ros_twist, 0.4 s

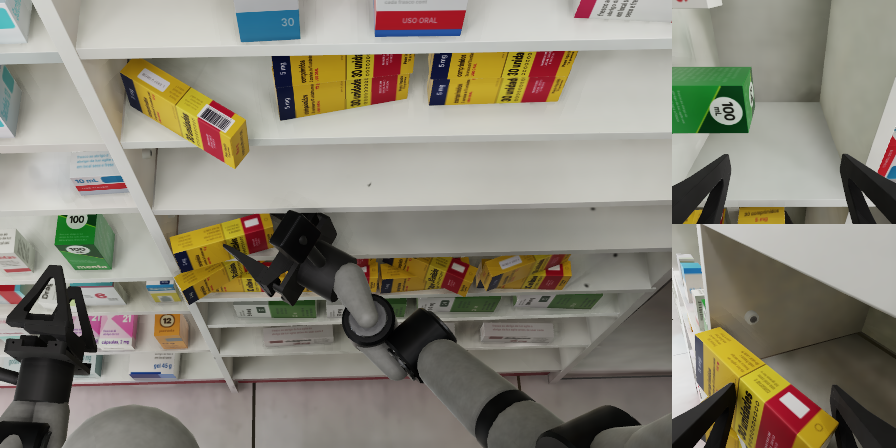R 408 162 -96, 55 83 -10, 83 -54 13, 61. L 340 369 -89, 100 -9 1, -1 1 100, 70. Camera 16 70 810, 40 -1 -92, -3 -100 0

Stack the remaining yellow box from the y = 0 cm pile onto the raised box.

right_twist: {linear: {x: -0.011, y: -0.021, z: 0.000}, angular: {x: 0.01, y: -0.02, z: 0.00}}
right_gripper: {position: 0.044}
left_twist: {linear: {x: 0.000, y: 0.000, z: 0.000}, angular: {x: 0.00, y: 0.00, z: 0.00}}
left_gripper: {position: 0.069}
